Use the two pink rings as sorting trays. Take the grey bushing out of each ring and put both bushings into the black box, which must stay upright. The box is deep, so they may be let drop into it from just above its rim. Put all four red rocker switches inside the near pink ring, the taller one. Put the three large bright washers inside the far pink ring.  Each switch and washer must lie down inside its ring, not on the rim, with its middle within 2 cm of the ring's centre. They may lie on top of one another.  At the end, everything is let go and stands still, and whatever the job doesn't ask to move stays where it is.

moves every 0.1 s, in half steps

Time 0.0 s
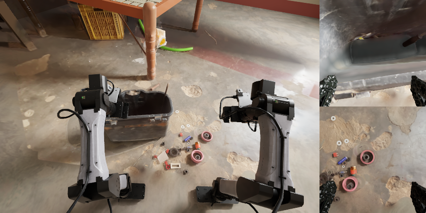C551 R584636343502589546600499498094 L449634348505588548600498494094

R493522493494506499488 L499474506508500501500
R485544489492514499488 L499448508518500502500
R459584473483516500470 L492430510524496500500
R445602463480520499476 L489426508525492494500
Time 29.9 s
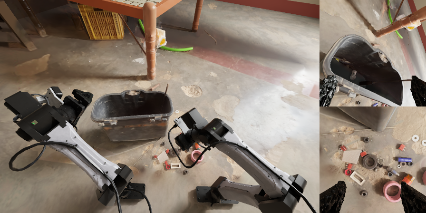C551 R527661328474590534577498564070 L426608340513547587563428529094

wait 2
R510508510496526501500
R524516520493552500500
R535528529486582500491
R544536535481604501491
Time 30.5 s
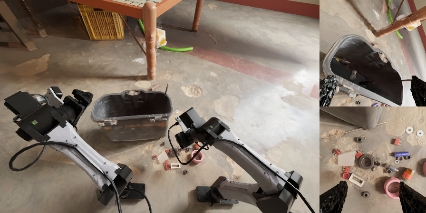C551 R529664331483592535589499546064 L426608340513547587563428529094

R549542539478618501488
R549542539477626499493
R541540537476626500490
R535538536475626503493
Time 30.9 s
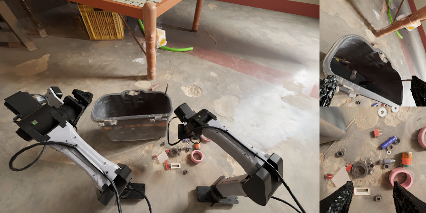C551 R534671339502596527600501491050 L426608340513547587563428529094

R537550552478626510495
R543562565480626517500
R541568566479628519500
R529566565479626522500
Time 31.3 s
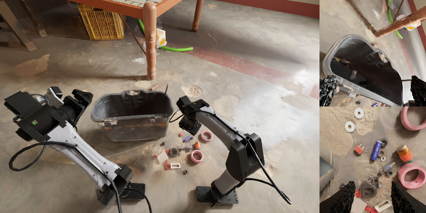C551 R541680351510599513576500435047 L426608340513547587563428529094

R506560561483618524500
R494558558487612524500
R478568545492590523500
R464578540497570519500
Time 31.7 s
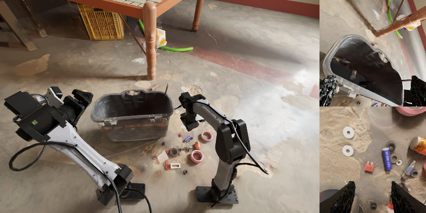C551 R542690361506600503537501407047 L426608340513547587563428529094

R450584523497552517500
R444588510498542514500
R461580490493528507500
R475576471487514502500
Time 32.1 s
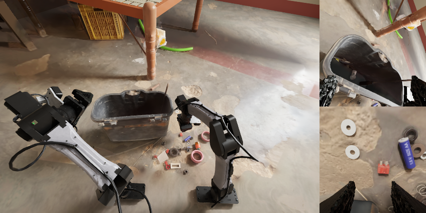C551 R536699364502600504520503402047 L426608340513547587563428529094

R491556470488508501500
R496540473490506500500
R497528475491506501500
R496526476491506501500
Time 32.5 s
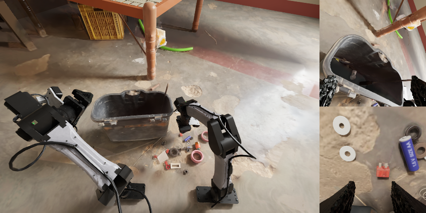C551 R536702364502600503519503402047 L426608340513547587563428529094

R497526475491506501500
R499526474490504500500
R498520477490504500500
R497512485494502502500
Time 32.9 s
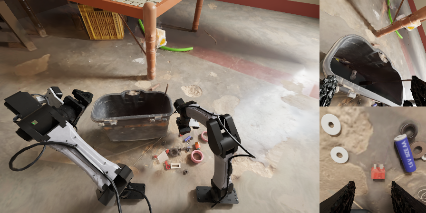C551 R536705362502600500517500402047 L426608340513547587563428529094

R499508491
R500506493
hold
hold
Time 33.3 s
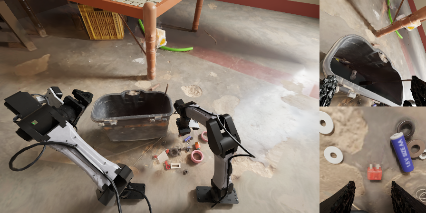C551 R535705361501600499517499401047 L426608340513547587563428529094

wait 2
R501508502500498500493
R500516503502494499493
R500522503
R500522503
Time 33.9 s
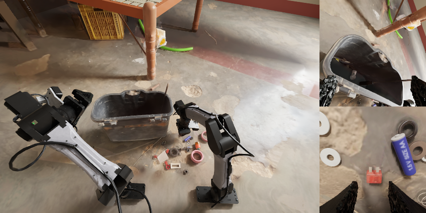C551 R535708361501600499517498401040 L426608340513547587563428529094

R500520503
R498518504
R500518503
R500518500500496500500
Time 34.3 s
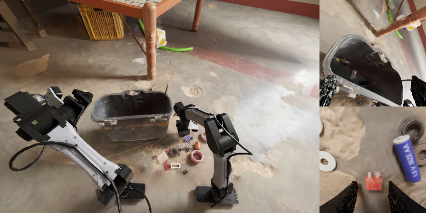C551 R535711360501600499517499401040 L426608340513547587563428529094

R501512502
R501506502
hold
hold
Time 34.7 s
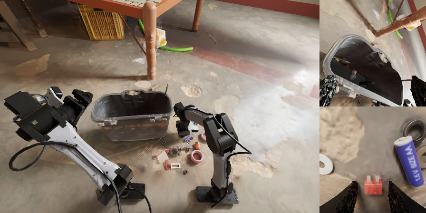C551 R535712360501600499517498401040 L426608340513547587563428529094

hold
hold
R501500502500496500472
R501500502500498500472
R500500500500498500486
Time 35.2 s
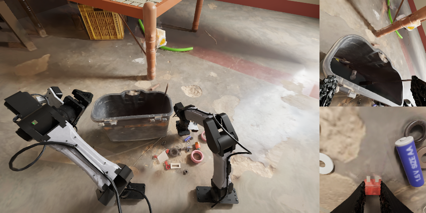C551 R535712360501600499518499402019 L426608340513547587563428529094

R500500500500498500494
R501500502500500500494
R500500500500500500494
R504486495496500498504
R505472489492498496500
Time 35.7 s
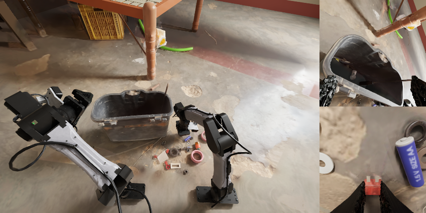C551 R535712360501600498519498402019 L426608340513547587563428529094

R512444486490494497500
R521416488490492497500
R539390492496484498500
R557370494500478500500
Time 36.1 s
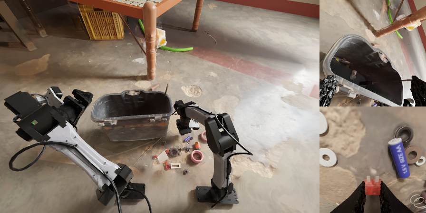C551 R538706360503600494525494403019 L426608340513547587563428529094

R566374479507454503500
R560386463511430505500
R549420420507404503500
R545454383502388499500
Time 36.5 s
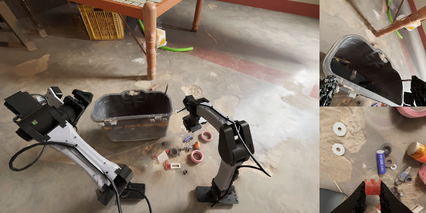C551 R546692354501600500554500416019 L426608340513547587563428529094

R546474360499380496500
R543476363503378498500
R533488394508390501500
R525504421511402502500
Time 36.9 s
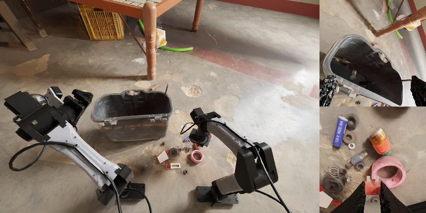C551 R552692332501600499590498457019 L426608340513547587563428529094

R515536455511430502500
R505558479512452504500
R501552494511476502500
R501538502508490501500
